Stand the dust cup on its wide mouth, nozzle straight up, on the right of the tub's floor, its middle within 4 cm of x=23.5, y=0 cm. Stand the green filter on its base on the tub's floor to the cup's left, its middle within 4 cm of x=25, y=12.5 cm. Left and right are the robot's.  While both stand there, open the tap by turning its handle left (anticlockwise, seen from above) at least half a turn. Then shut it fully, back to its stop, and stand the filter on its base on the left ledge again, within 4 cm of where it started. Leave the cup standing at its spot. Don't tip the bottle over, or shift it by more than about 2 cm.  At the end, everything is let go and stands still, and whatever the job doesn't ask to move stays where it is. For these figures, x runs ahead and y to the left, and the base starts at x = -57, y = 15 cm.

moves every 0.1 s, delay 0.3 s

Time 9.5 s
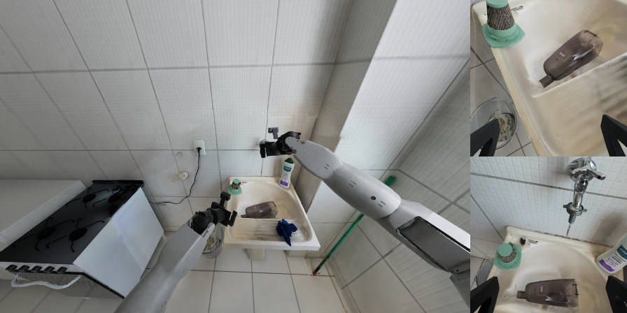C531 R539590404487562578599501516090e618597291 L483653361539561569587501450089e408645233 E500531

R505497502 L502500499e489492504
R503500501 L497498501
R503501501 L496497502
R503502501
R503502501
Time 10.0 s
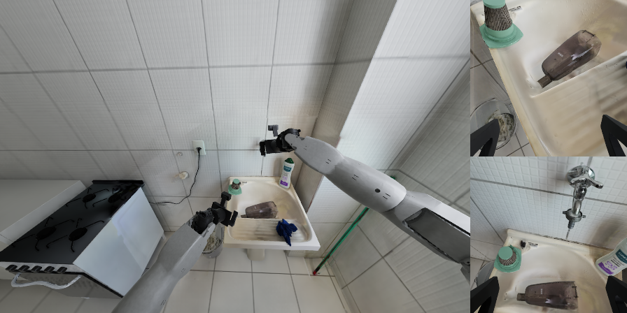C531 R539588405487562578599500517090e620592292 L485653360540562568586500449089e407645234 E500531

R502501500
hold
hold
B505500500
B510501499
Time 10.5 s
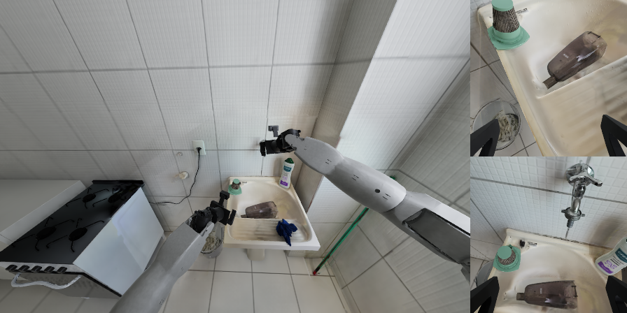C531 R540589405487562577599500516090e620592292 L484652361539561569587501450089e406644235 E500531

B514501499
B518501499
B519501498
B520502498
B520502498
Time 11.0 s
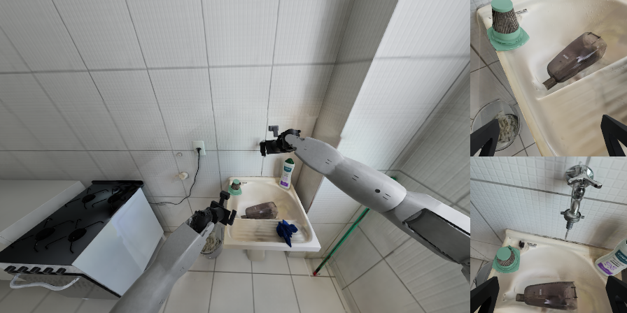C531 R548585409486562577598500518090e630588297 L492649363538561569587500451089e417641236 E500531

B520502498
B520502498
B520502498
B520502498
B520502497
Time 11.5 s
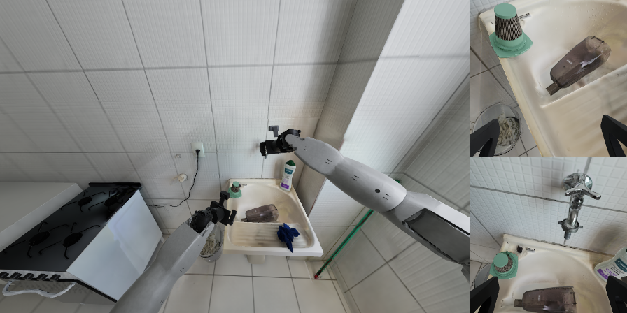C532 R546587409487562577599500517090e627590296 L490650363539561569587500450089e413642237 E500531

B520502497
B520502497
B520502498
B520502498
B520502498
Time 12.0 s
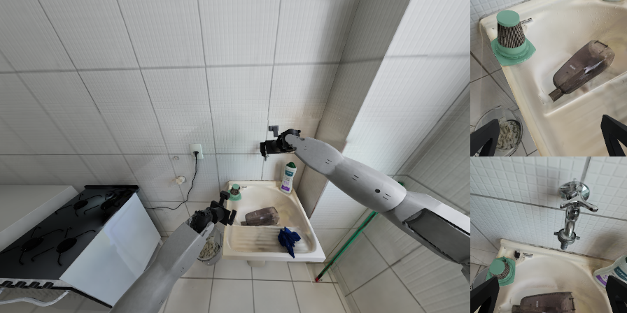C532 R545588410486562577599500517090e626591297 L489651365539561569587500450089e413643238 E500531

B520502497
B520502497
B520502498
B520502498
B520502498
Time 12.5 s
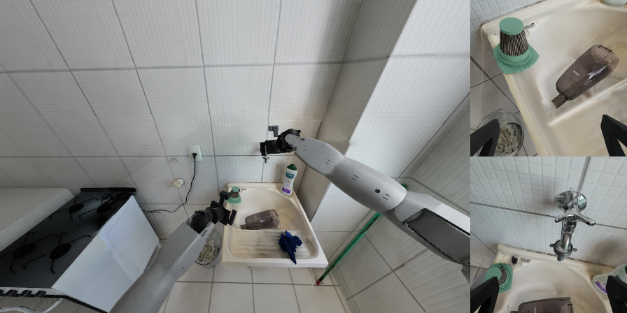C532 R543591409486562577599500517090e624594297 L488654364539561569587500450089e411646237 E500531

B520502497
B520502497
B520502497
B520502498
B520502498
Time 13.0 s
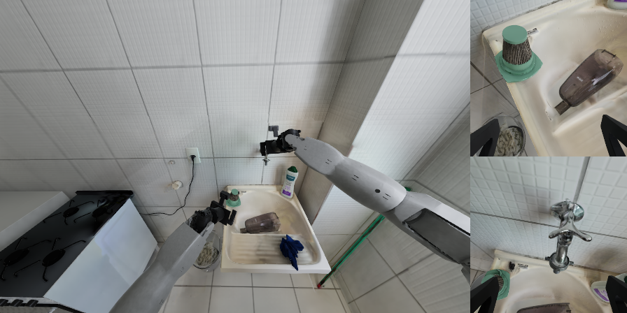C532 R546590405486562577598500517090e627594293 L490654360539561569587500451089e414646233 E500531

B520502498
B520502498
B520502497
B520502497
B515501498
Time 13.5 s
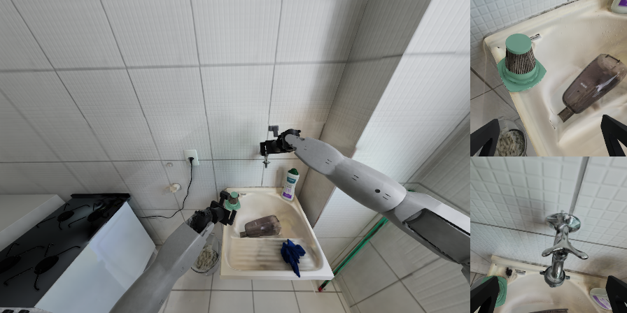C532 R540586408486562577598500517090e622589295 L485649362539561569587500451089e408641235 E500531

B510501499
B506501500
hold
hold
hold
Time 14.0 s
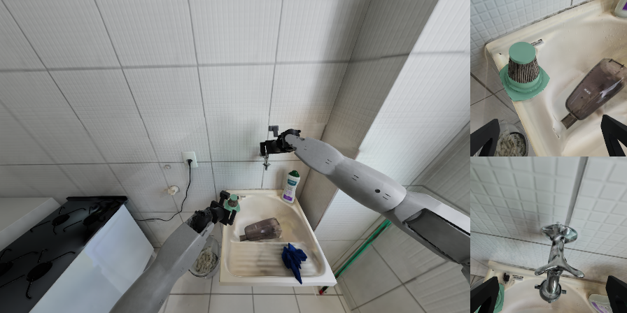C532 R542589408486562577598500517090e624592296 L487653363539561569587500451089e410644236 E500531

hold
L501501500499502501500
L502503500498504502500
L504507501496507504500e480481520
L504510502495509507500e475475528
L502511504494511509493
L501511507494512510493
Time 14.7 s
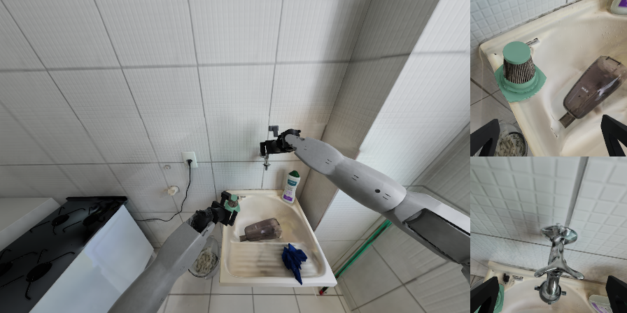C532 R542589408486562577598500517090e624592296 L490655362542564564584500446089e408641240 E500531

L504512507493513510493e480465544
L506513505492513510500e480458549
L505514505491514511494e481452553
L505516507491516513500e486447559
L507518507489519514495e492443565
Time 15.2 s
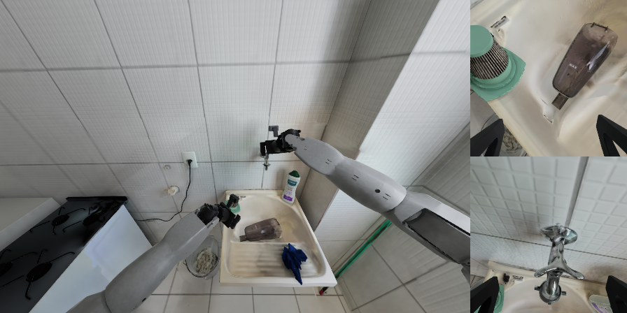C532 R542589408486562577598500517090e624592296 L495664361544577546570502429080e400631255 E500531

L508522506488521515500e499440569
L508525506487523517494e507439572
L508527507486524519500e515437575
L508528508485526520494e524436578
L509529508484528521500e533435580
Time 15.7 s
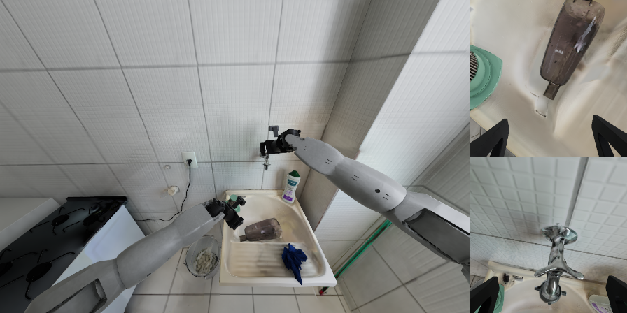C532 R542589408486562577598500517090e624592296 L499671360542585531557501418071e398619270 E500531

L510531509484529522495e542437580
L509532510484529522500e551440578
L505537513485527521500e554451569
L502540515487525520500e557463559
L498544517491519516500e552481542
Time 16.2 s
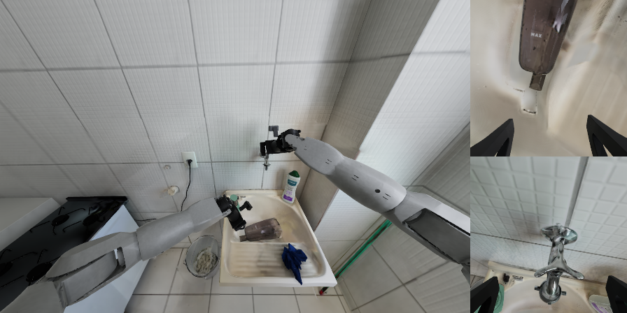C532 R542589408486562577598500517090e624592296 L504682358534594507536494407062e406607287 E500531

L497542518496512511500e543498524
L500528513499505505500e527508508
L501529501
L498532498
L497530500
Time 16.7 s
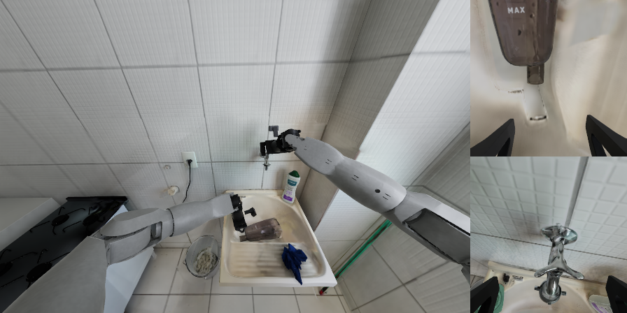C532 R542589408486562577599500517090e624592296 L504698364518598493518490402062e419603299 E500531

L501517499e508516492
L503512499e508515492
L502514498
L500517497
L501512498
